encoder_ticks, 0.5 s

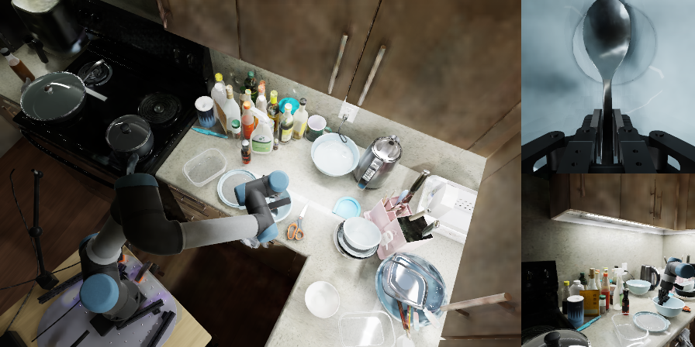R joints -209 -53 84 -121 -75 92, 700 -165 62, 12 22 -97, -86 51 1, 9. Camera 232 -497 1392, 35 29 -89, 65 -76 1
-331,1444,3007,667,1192,3090,9

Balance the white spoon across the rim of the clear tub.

-185,1443,2859,874,811,3238,0
